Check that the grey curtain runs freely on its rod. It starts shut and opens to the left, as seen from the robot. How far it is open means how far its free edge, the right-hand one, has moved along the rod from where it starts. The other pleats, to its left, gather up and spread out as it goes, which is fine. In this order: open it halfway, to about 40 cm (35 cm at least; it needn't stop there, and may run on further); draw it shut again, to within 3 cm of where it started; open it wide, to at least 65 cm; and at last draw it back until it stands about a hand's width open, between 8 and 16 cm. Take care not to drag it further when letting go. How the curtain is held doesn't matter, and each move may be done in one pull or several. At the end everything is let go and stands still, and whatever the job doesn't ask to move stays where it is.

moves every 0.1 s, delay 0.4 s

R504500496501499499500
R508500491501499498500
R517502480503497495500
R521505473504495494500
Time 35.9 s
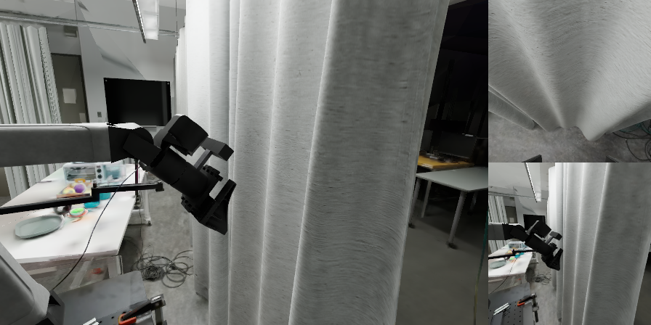C515 R491570377563566540554500416074

R521512469503492494500
R509519481501491499500
R509521484501489499500
R514519482503489498500
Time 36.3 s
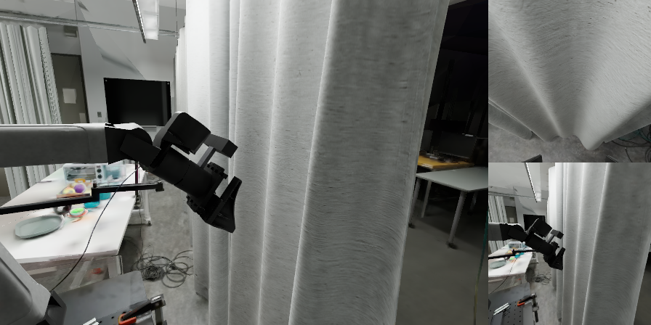C515 R498565371571557542551500414074

R520520474504490497500
R511524484503490501500
R511528486503489502500
R515527484505489500500
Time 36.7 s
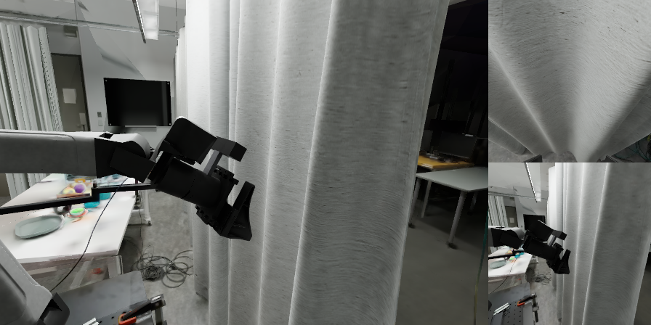C515 R506564362574548547554499416074

R521526476506490498500
R512529485504491502500
R511529487505490503500
R515525484506489500500
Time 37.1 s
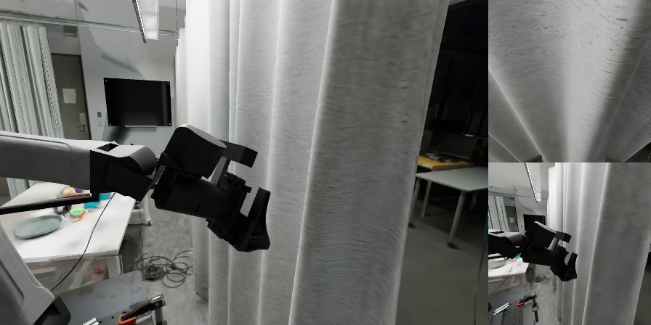C515 R514563353576539552558497418074

R522523475508490498500
R514521484506492500500
R514516486507491499500
R519508483507491496500
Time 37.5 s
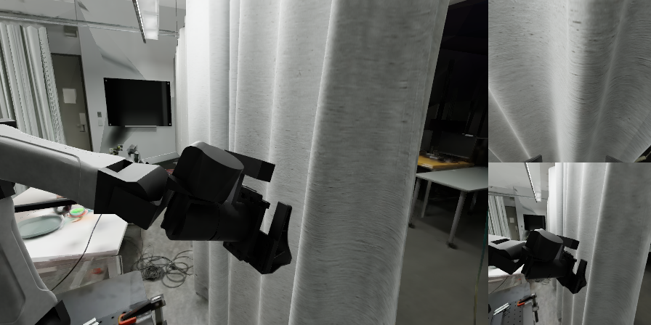C515 R521565345575532558562497421074

R525509474508491495500
R517512481507493499500
R516512483508492499500
R519509481509491497500
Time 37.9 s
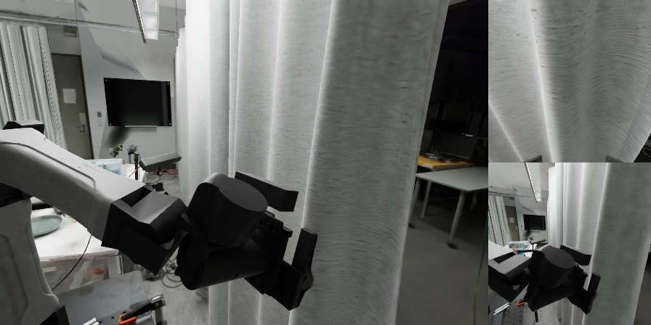C515 R528567337574524563565498424074

R524509474511492497500
R515514481510494502500
R512516486510493504500
R515513486510492501500
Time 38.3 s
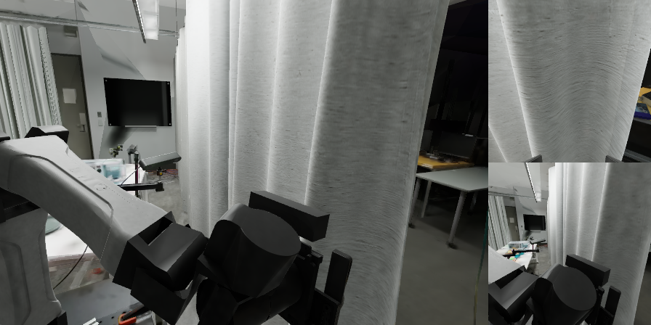C515 R537567329572514568569495428074

R521512481509493501500
R521518480510494506500
R524520487509494507500
R527518494506494507500
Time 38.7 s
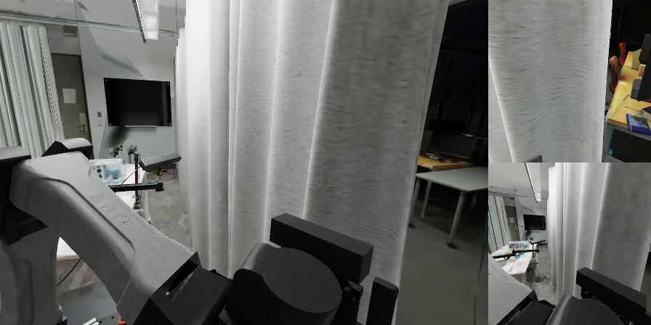C515 R544566322570504572572492431074

R525517508505492507500
R523516519503491506500
R514517521503492505500
R511519525502490505500
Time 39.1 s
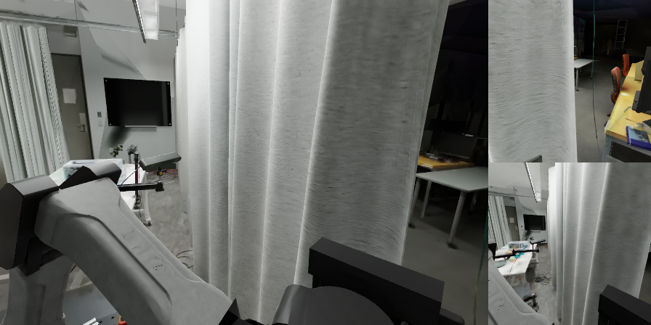C515 R553567315567500574574496433074

R510519522502489505500
R511519520502490505500
R507521516502492505500
R506522515502494506500
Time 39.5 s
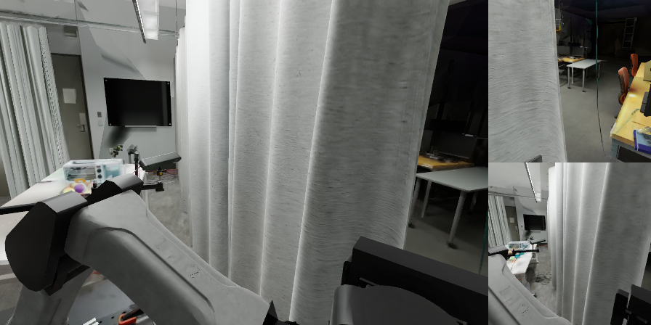C515 R559566320562500579579497438074

R506521513502495506500
R507521513502496505500
R506521513502496505500
R506521512502497505500
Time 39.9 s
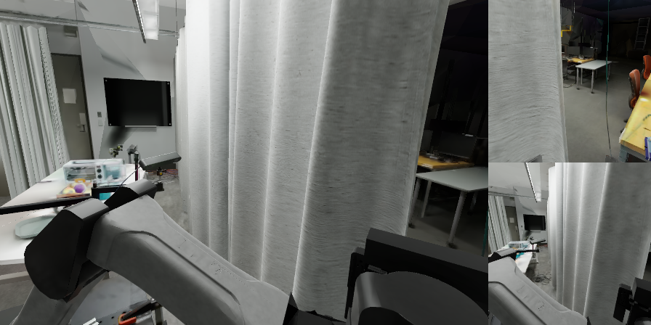C515 R562566324556500583583498444074

R506521511502498505500
R507521510502498505500
R507521509502499505500
R506521507502499505500
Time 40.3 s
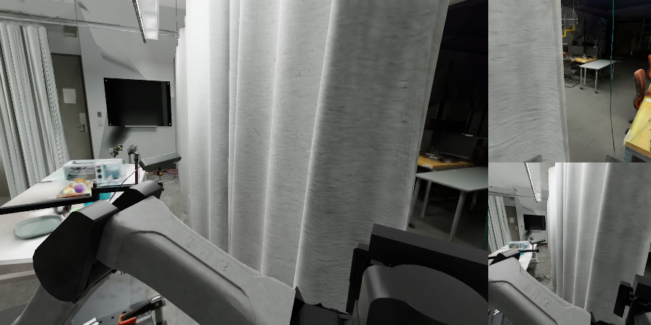C515 R563566327554500584584498446074

R505521504502499505500
R505521503501500505500
R505521502501500505500
R505520502501500504500
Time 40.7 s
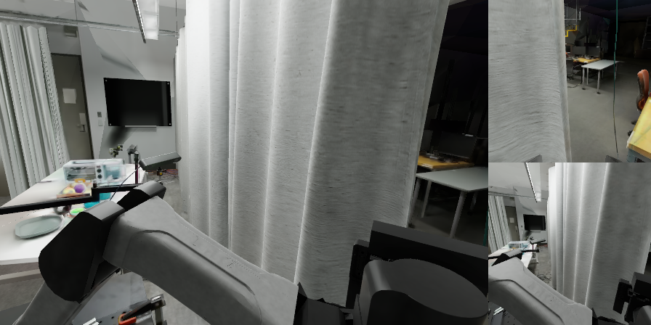C515 R564566330553500585585498447074

R504517502501500503500
R503512501
R501505501
hold
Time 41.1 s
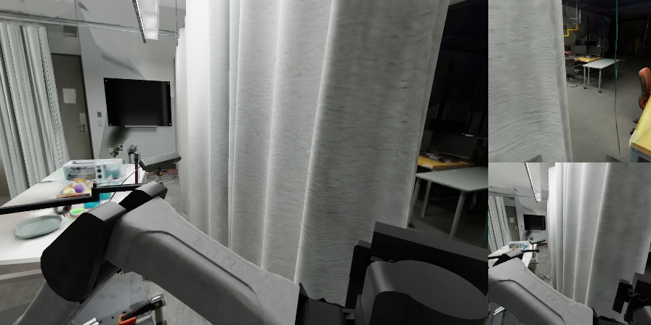C515 R564568330553500585585501447074

hold
hold
R499501501500500500481
R498501502500500500481
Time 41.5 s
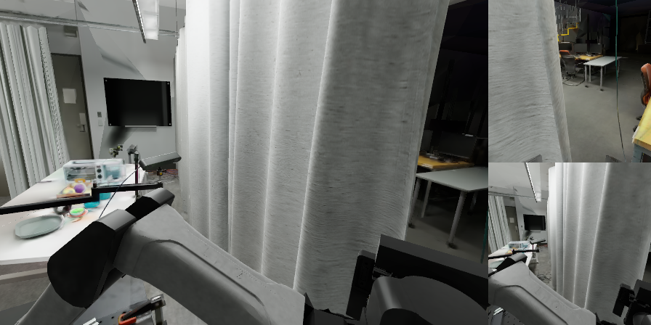C515 R565571330552501585585503448074

R497501502500500501472
R496502502500500501487
R496502502500500501460
R496502501501500501474
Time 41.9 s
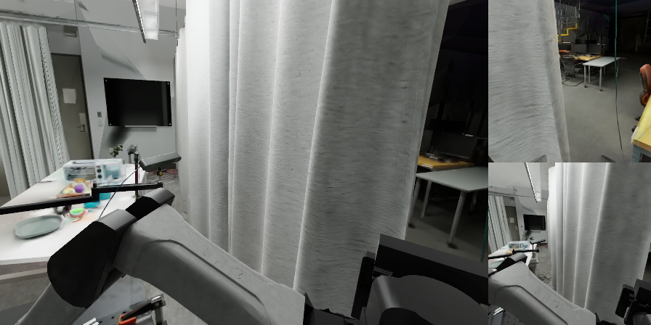C515 R565571330553501585585502447047

R496500501500500501480
R495500500501500503492
R494499500502499503492
R494499500502499504492
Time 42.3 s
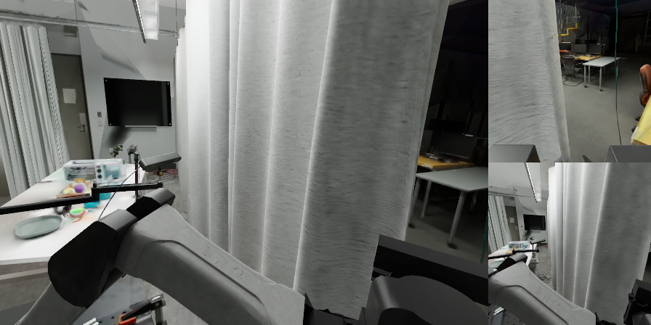C515 R565571331553500585585500447009

R492500506502499504492
R491499512502499503492
R487500526502499503492
R484500540501497503493
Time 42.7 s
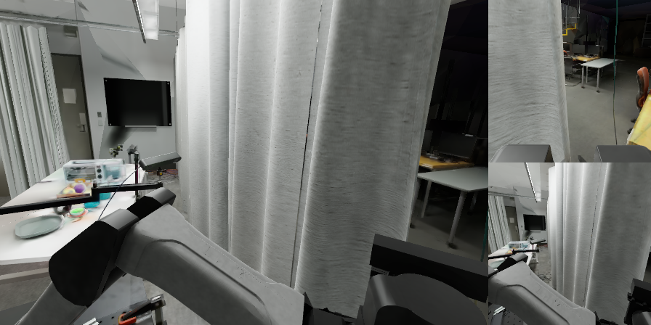C515 R566571331554500584584498446008

R482500553501495503493
R486499549501494501493
R485499549501494501493
R483499548501495501493
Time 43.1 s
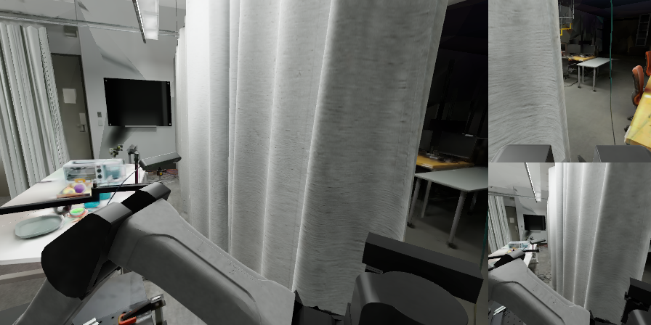C515 R563571332558501582582501442007

R481499551501495502493
R484499544501495502493
R484499546501495501493
R483499547501496501493
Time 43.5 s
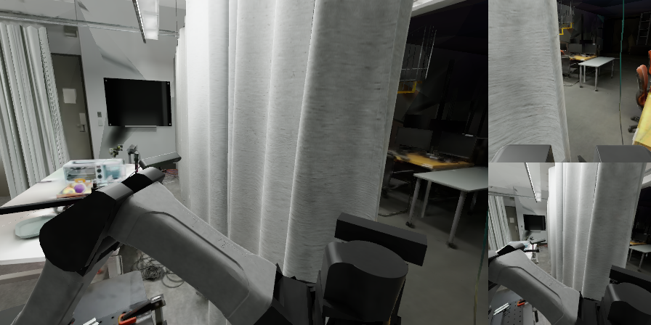C515 R560571345557501582582500443007

R480499552501496501493
R483499544501495501493
R483499545501495502493
R482499545501496501493
